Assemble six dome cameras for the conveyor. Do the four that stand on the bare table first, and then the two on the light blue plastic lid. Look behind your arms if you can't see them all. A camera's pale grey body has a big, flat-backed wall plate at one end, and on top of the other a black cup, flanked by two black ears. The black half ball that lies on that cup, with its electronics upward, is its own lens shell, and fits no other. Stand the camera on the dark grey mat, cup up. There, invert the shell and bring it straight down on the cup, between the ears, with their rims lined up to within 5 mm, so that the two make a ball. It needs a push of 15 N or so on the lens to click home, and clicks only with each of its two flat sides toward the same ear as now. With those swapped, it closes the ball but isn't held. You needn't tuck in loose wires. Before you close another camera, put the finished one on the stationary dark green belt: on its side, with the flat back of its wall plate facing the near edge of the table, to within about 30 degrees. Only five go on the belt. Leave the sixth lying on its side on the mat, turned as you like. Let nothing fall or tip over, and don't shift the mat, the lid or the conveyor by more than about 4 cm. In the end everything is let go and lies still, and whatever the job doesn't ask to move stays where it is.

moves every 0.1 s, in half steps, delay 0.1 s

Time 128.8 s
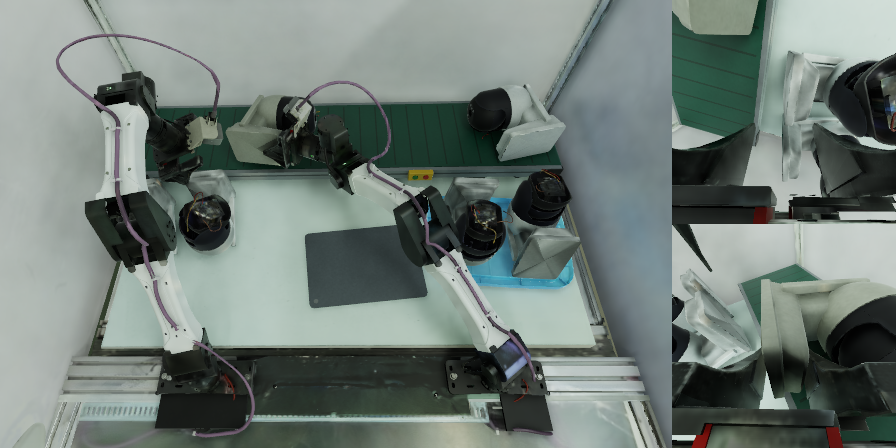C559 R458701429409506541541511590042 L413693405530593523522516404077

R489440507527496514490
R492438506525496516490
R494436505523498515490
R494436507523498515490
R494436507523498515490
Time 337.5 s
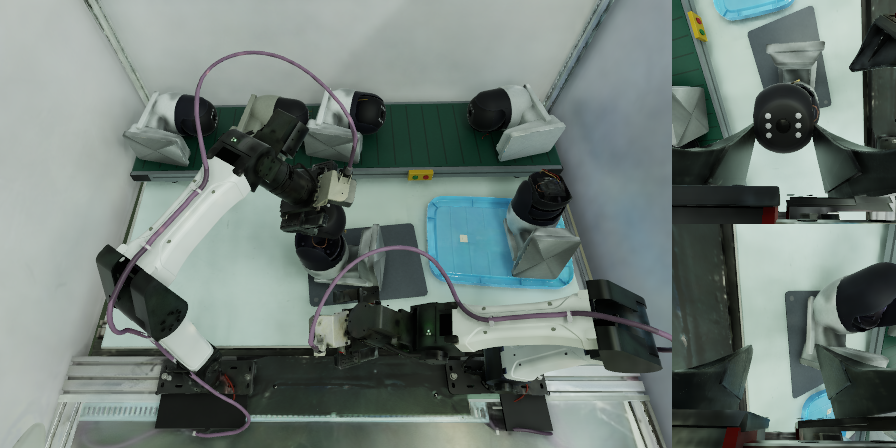C559 R505710319438569538499451587085 L493679362560580503482517403073

L493536496505516518490
L495536496506516516490
L497530497504514514490
L499526496499510510490
L500518492496508507490
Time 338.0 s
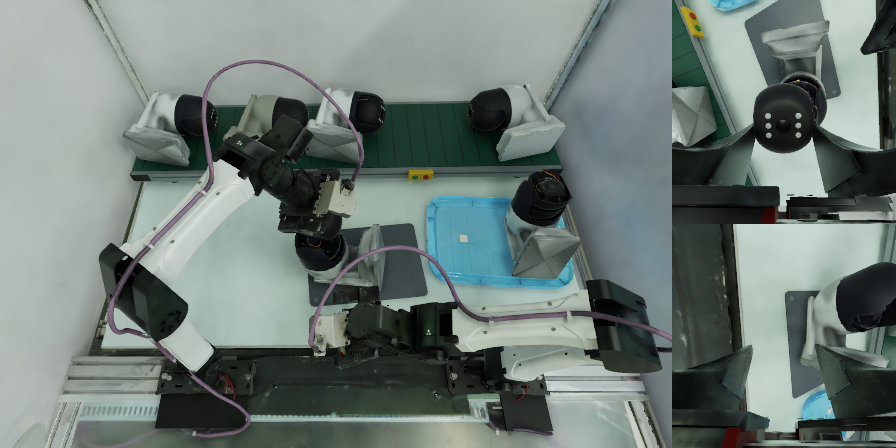C559 R505710319438569538499451587085 L491683363554584505475522406073

L503516490494506505490
L503516489493506504490
L503516489493504504490
L503516489493504504490
L502512488493502504490
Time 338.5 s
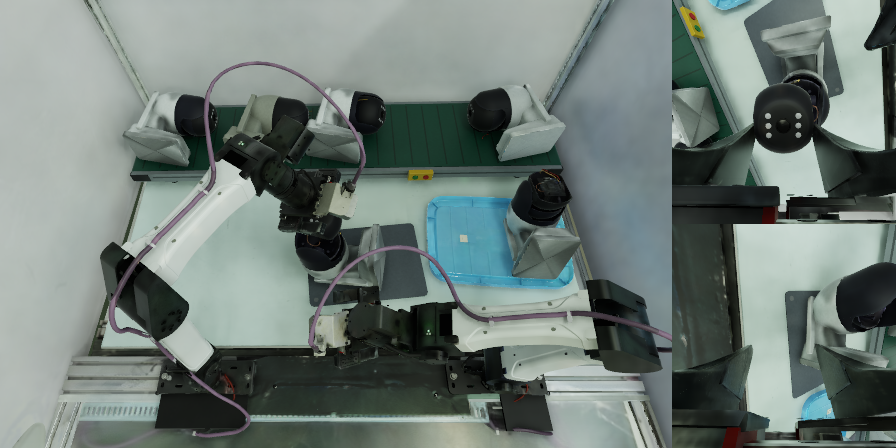C559 R505710319438569538499451587085 L492684363553585505473523407073

L497508489493502502490
L497504491
L496500493
L499500496
L499498498
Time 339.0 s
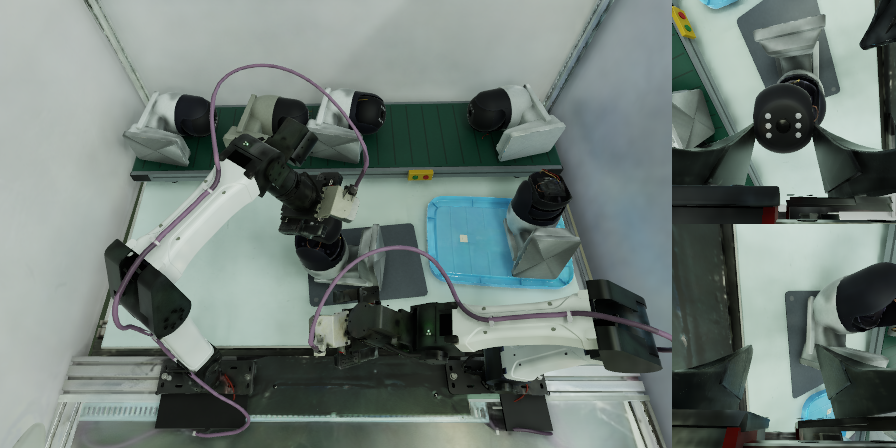C559 R505710319438569538499451587085 L492685362551586502471520406073

hold
hold
hold
hold
hold
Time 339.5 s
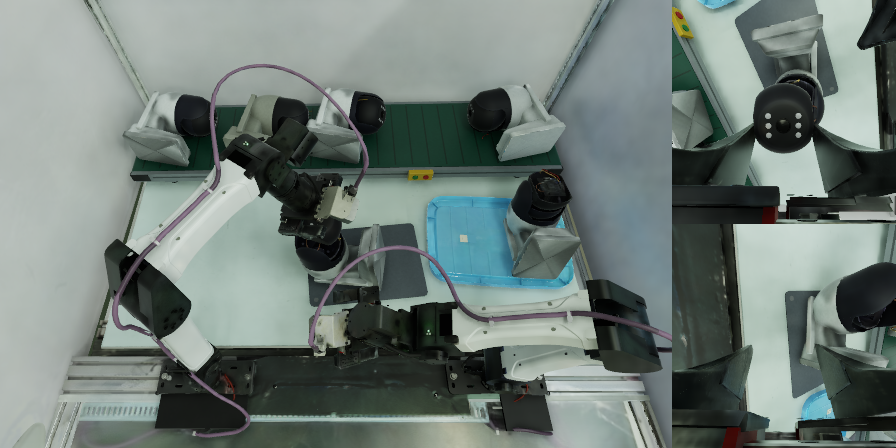C559 R505710319438569538499451587085 L491685362551586502471519406073

hold
hold
hold
L502506501
L501514498501502498490
L501522498501504498490
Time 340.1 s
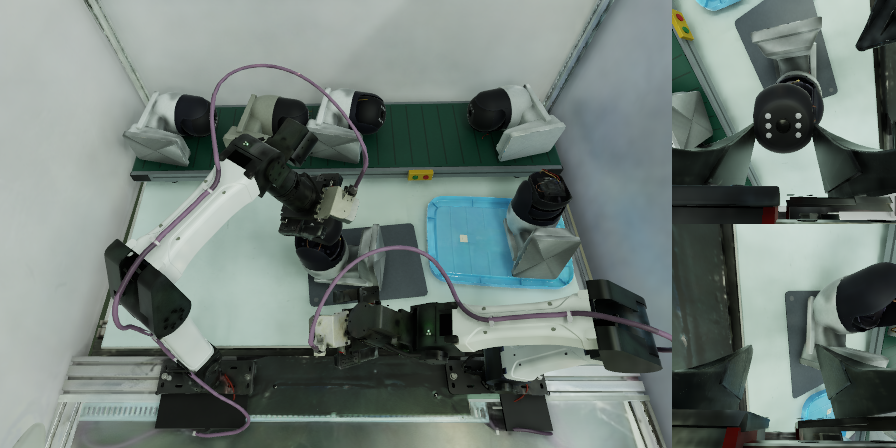C559 R505710319438569538499451587085 L492685361552586501471519406073

L500524500
L501512502505504497490
L505500506506504495490
L505494506507502496490
L503492505506502495490
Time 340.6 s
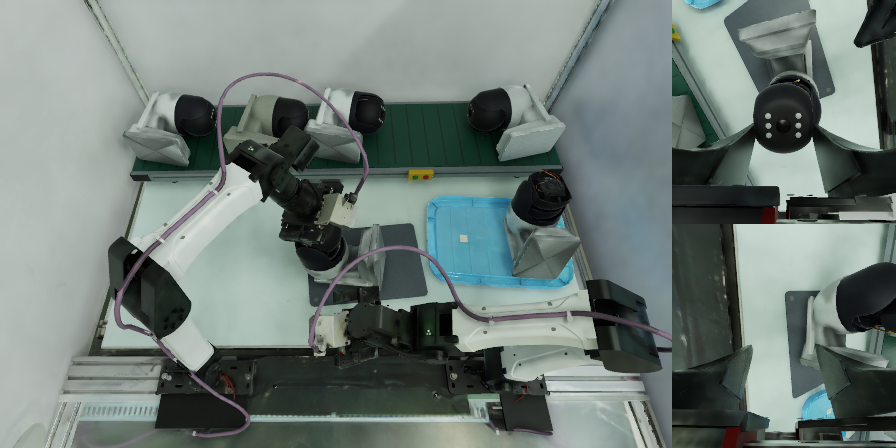C559 R505710319438569538499451587085 L492690360551586498468516407073

L503492505506500495490
L499494498
L497494491503498497490
L494492484
L493490481498498499490
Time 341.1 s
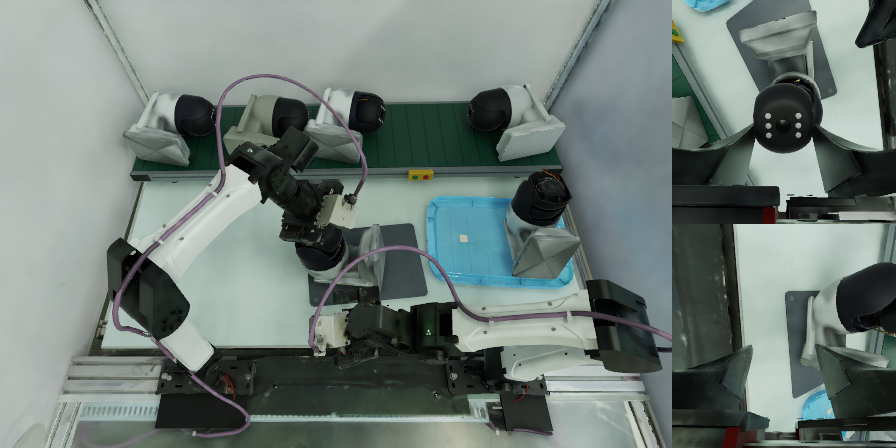C559 R505710319438569538499451587085 L492690360552586499468518407073

L496490486
L497492491
L496492493
L496492493
L496492493
L496492493
L496492493
L495492494
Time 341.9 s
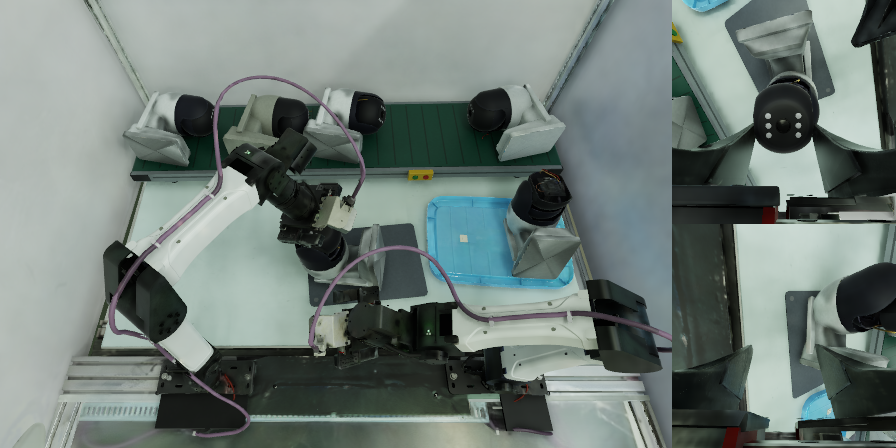C559 R505710319438569538499451587085 L491690359552586498468518407073

L497492495
L499496498
hold
hold
hold
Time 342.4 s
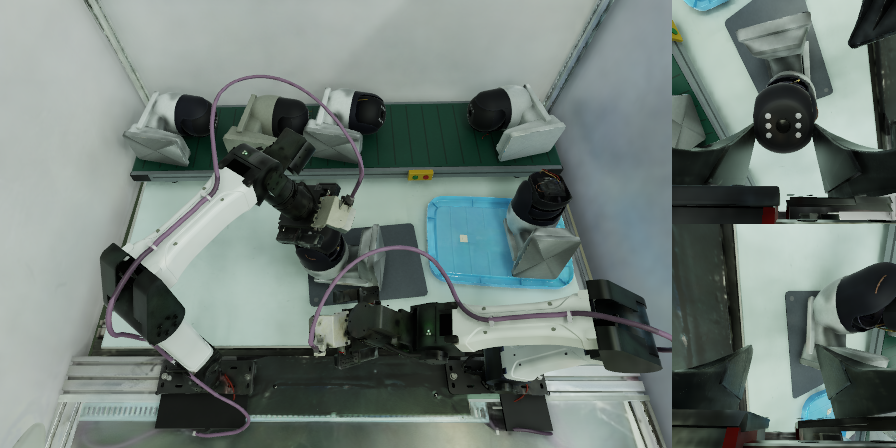C559 R505710319438569538499451587085 L491689358552585499469518407073

L502504501
L502508501
L501512502495500503490
L503514505491498503490
L503516505486498504490
L505516506482498505490
L506520508479498506490
L506522508479498506490
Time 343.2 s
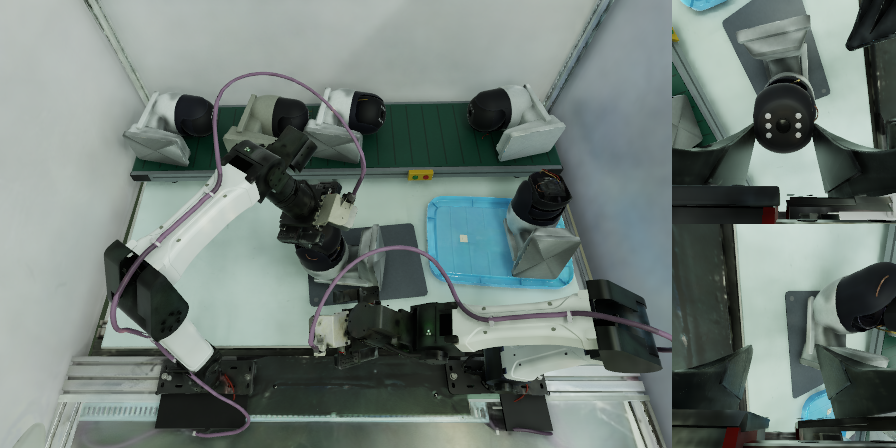C559 R505710319438569538499451587085 L491689358551586496469514406073

L503526509479498508490
L502528509479498508490
L502524509484498506490
L498520508488498505490
L499516504491498503490
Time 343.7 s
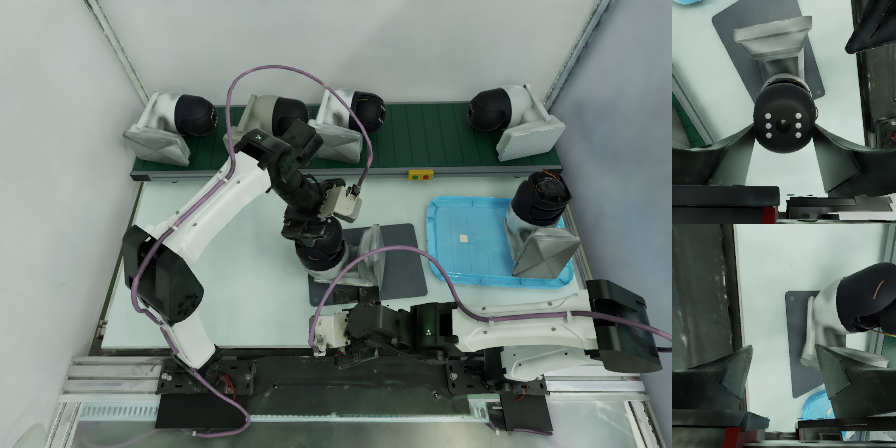C559 R505710319438569538499451587085 L492691359549586488470504405073

L501514504493500502490
L502514507
L500516506
L500516506
L499510504
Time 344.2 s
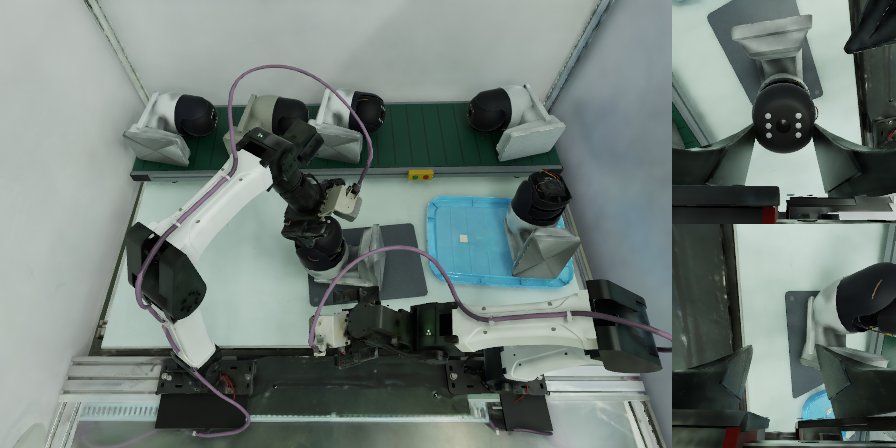C559 R505710319438569538499451587085 L492692360548587486471501404073

hold
hold
hold
L500498500502500501514
L500498500502500501514
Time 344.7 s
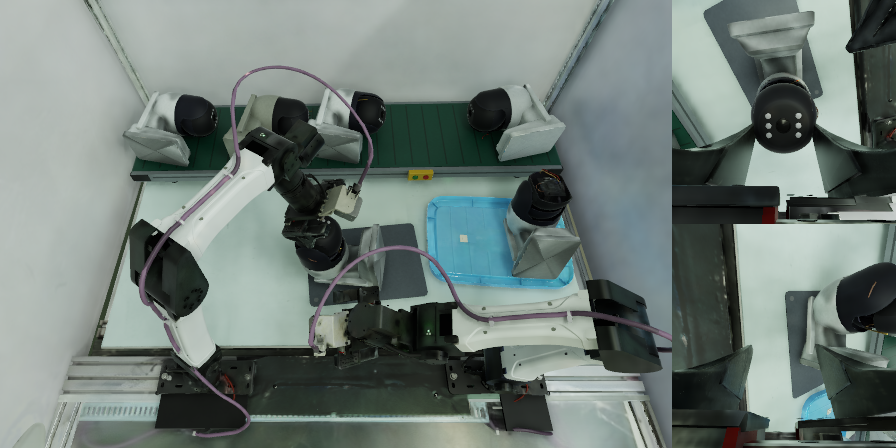C559 R505710319438569538499451587085 L492693360548587485471500404073

L500498500502500501514
hold
hold
hold
hold
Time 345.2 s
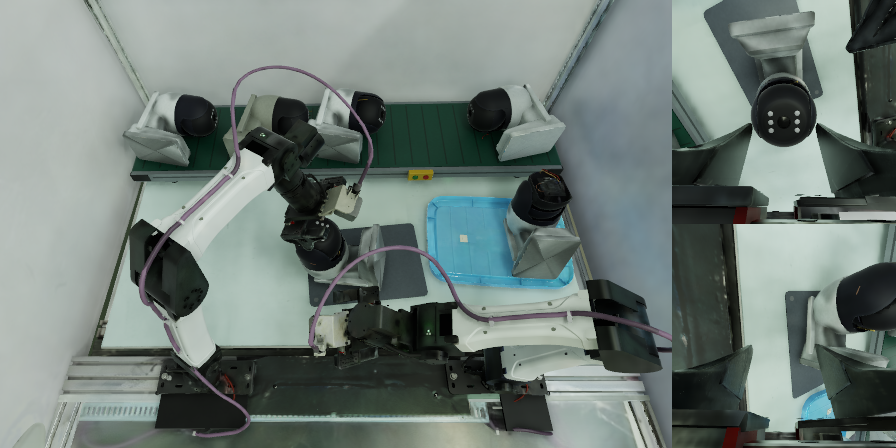C559 R505710319438569538499451587085 L492693360548587485471500404086

L502478499
L507458498
L505462497
L499484496
L495512488492500506460
L495518488491500508460
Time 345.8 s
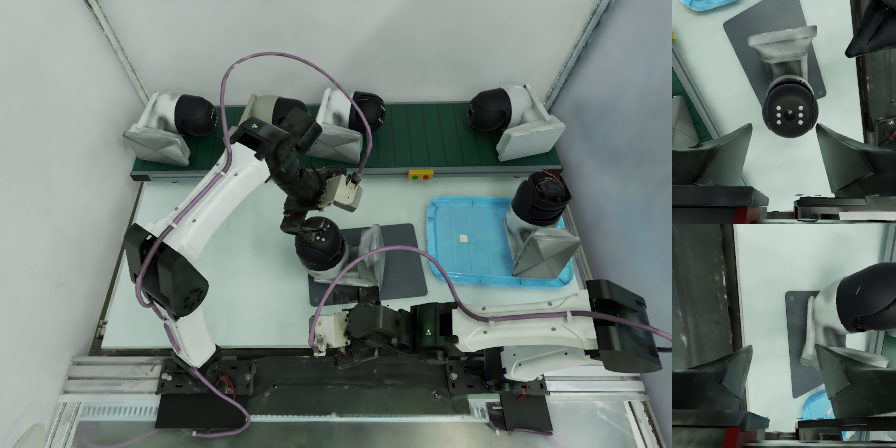C559 R505710319438569538499451587085 L493685361551586489471505404081

L498518493492500506460
L498518493492500506460
L499516496494500505460
L499510496497500503471
L499504496499500502494
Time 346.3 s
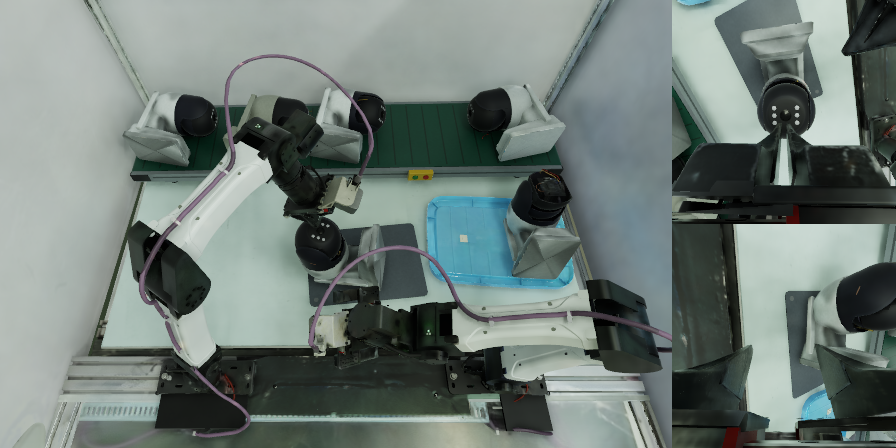C559 R505710319438569538499451587085 L492687361549586487471502404003

L499504496
L499504498
hold
hold
hold
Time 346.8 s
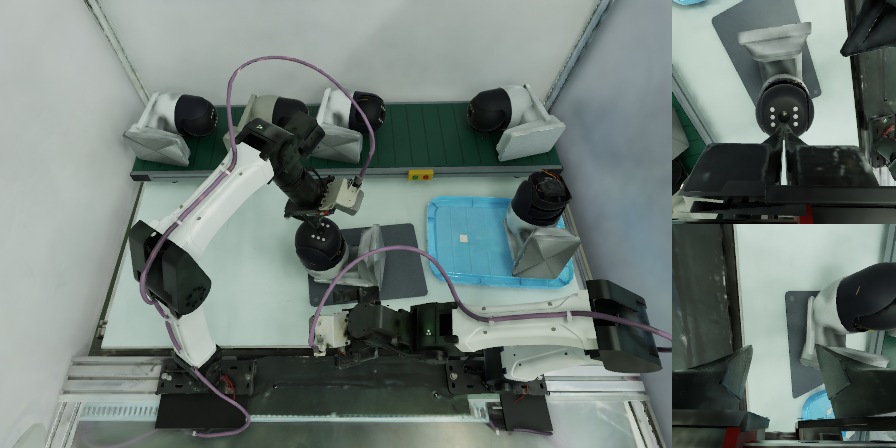C559 R505710319438569538499451587085 L492688360548586486471500404000

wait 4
L499504502
L497510503
L497510503
L498508506
L498506508
L498504508505500497500
L498504508506500495500
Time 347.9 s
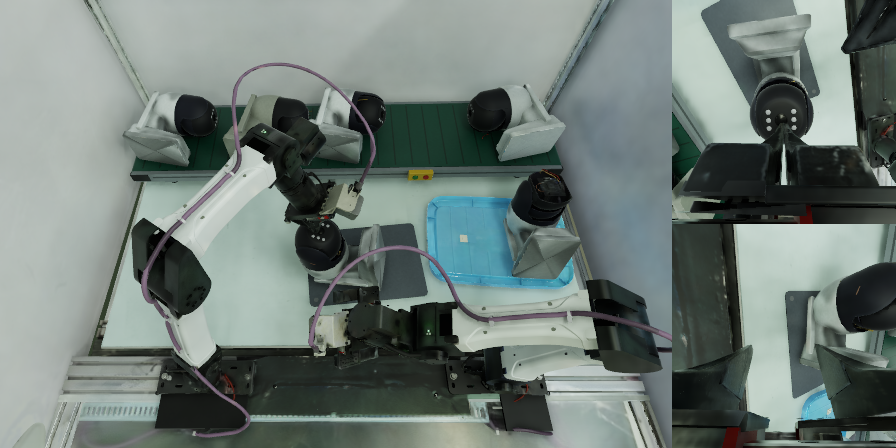C559 R505710319438569538499451587085 L492691359547587484471498404000

L497508510506500495500
L497508510505500497500
L497510510
L498516508
L497516510
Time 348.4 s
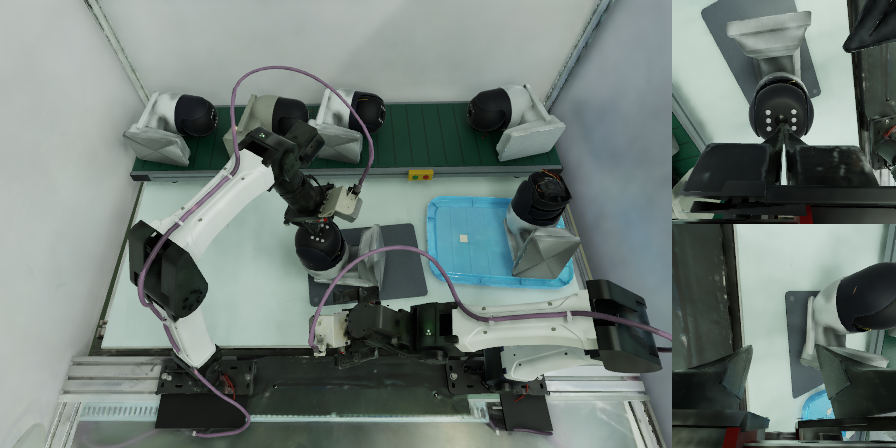C559 R505710319438569538499451587085 L491692359547587485471499404000

L495520509
L493524508
L494528507
L493532504
L491538503
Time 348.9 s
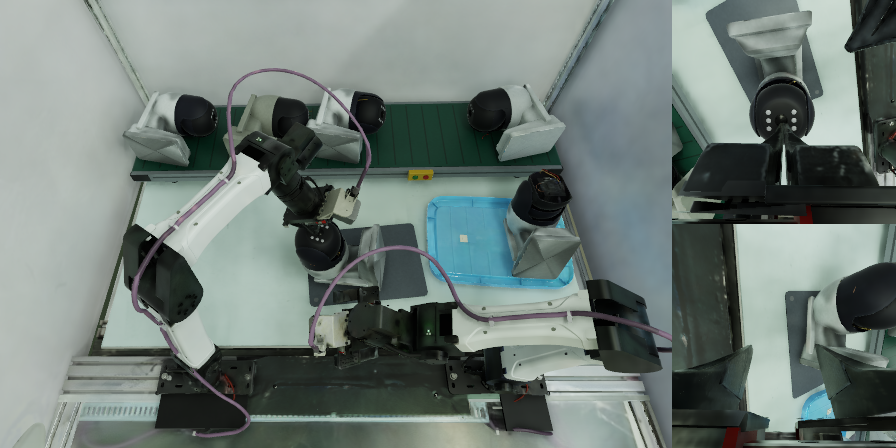C559 R505710319438569538499451587085 L491692359549586488471503404000

L489540503
L486546504493500502500
L485552502493500504500
L484554504492502506500
L482558503491502510500
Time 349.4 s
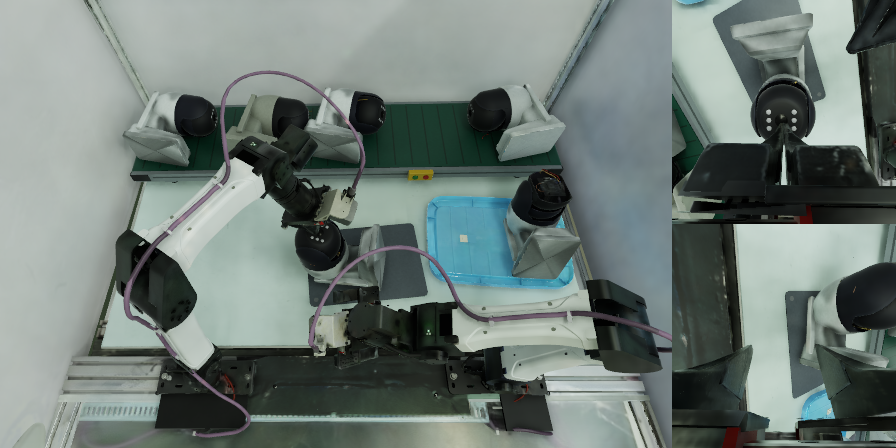C559 R505710319438569538499451587085 L491692359553585490472507404000

L479564502490502512500
L479566500490502514500
L500500500500500500500
L500500500
L498504499
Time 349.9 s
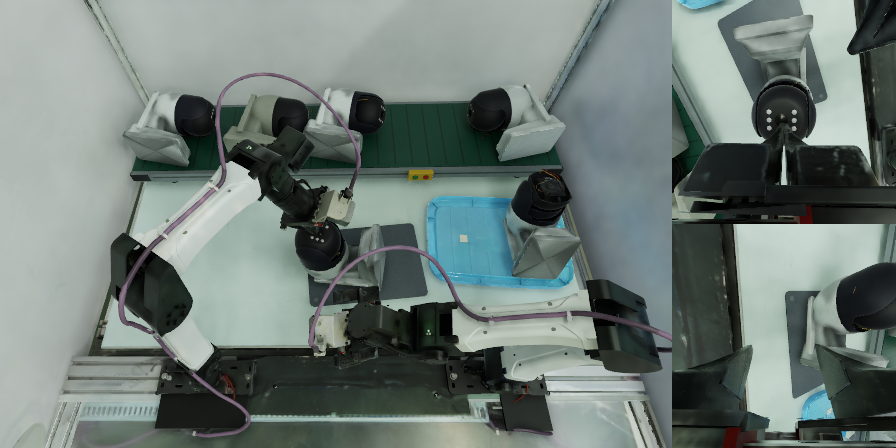C559 R505710319438569538499451587085 L491692359555583492472509404000

L495506503
R502500501503492489490 L484478510498490499540
R503498503505482476490 L475450515499480496540
R504498501505480476492 L473448515499480496540
R504502501505474468500 L461452524501468490540
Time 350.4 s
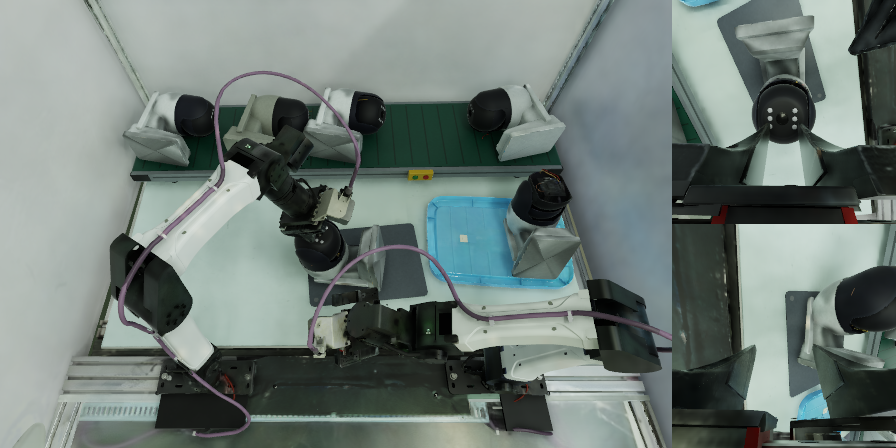C559 R505709319439570537494450586076 L490691359555583492475507403039

R512510502506470460500 L450462529502458486540
R513510504508466452500 L444464527503448482533
R515508505509462450500 L448464528506444479510
R520504508509462448500 L461462526509444476505
R528506511508460446500 L467460526511442476500
